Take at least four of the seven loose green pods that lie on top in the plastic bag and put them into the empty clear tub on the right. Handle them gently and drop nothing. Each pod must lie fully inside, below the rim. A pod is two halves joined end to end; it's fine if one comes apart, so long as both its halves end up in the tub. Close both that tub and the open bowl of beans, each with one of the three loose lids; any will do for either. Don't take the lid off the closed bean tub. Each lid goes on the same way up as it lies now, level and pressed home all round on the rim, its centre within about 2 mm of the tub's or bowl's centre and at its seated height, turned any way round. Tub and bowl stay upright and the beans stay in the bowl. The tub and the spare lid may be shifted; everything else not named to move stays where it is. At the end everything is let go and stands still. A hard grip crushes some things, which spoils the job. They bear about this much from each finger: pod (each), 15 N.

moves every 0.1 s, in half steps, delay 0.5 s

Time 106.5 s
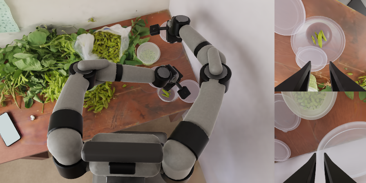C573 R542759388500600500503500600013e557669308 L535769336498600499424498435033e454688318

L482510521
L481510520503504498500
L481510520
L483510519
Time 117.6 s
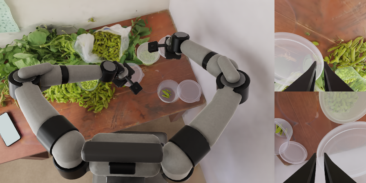C573 R539761368499600499502501600013e568662299 L483769340498600499428498430013e414673305

R502500471 L472498499501494497490
R501500470 L473500497502494499490
R503500469 L475500496502496499490
R504500475 L480500497
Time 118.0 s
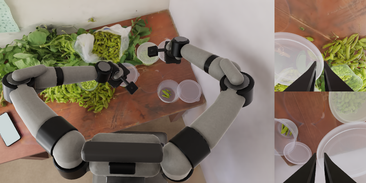C573 R539762363499600499502501600013e569661297 L477769340498600499431498427013e411671303

R504500475 L478498501501496497490
R501500472 L477498496501496497490
R501500470 L473500497501494497490
R504500470 L473500497501494497490
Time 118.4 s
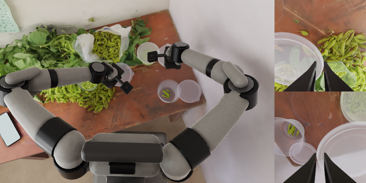C573 R538762357499600499502501600013e571659294 L471768339498600499435498424013e408669299

R503502469 L475500496
R503502469 L475498496502496499490
R500500468 L476498497502496499490
R502500474 L478498498502496499490
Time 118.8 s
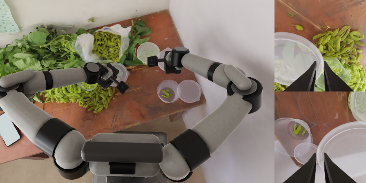C573 R538762352499600499502501600013e573658292 L466768339498600499438498422013e405668296

R502500474 L478500498501496497490
R503500473 L479500496501496497490
R503502469 L475500496501494497490
R503502469 L475498496
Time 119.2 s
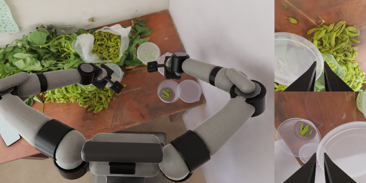C573 R538763346499600499502501600013e575657290 L460767338498600499441498419013e403666293

R502500467 L473498497501496497490
R500500468 L474498498502494499490
R501500470 L474500498503494498490
R503500476 L480500497
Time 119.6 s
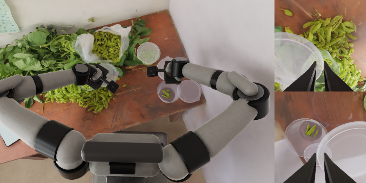C573 R538763341499600499502501600013e576656287 L455767338498600499445498417013e401665290

R503502473 L479500496501496497490
R502502471 L477500496
R499502466 L474500498501496497490
R501502470 L472500499502494499490
